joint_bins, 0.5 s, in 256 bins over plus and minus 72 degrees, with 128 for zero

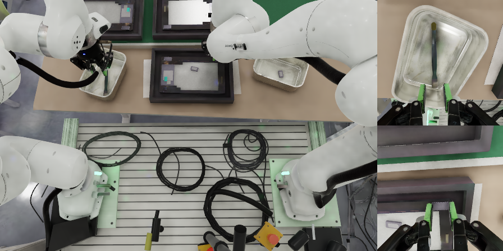R joints 19 5 17 -131 -3 136 40, 425 -103 43, 0 0 -100, -2 -100 0, 24. L joints -12 -26 -2 -154 -3 123 -14, 336 318 90, -11 0 -99, 4 -100 0, 27. Camera -144 10 973, 31 0 -95, 0 -100 0

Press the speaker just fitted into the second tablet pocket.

128 129 128 128 128 129 128 0 128 128 128 128 128 128 128 84
